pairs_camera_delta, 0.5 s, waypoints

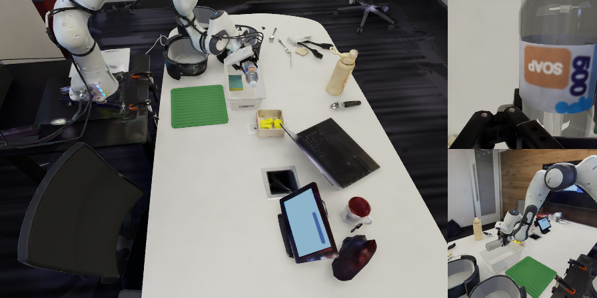R 138 -413 1414, 50 46 73, -87 31 39, 65. Camera 1120, 0 -55 -83

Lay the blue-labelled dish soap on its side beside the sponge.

position x=+0 y=+44 z=+67 rotation rx=-0.2 ry=+0.1 rz=+0.3 grip=-39
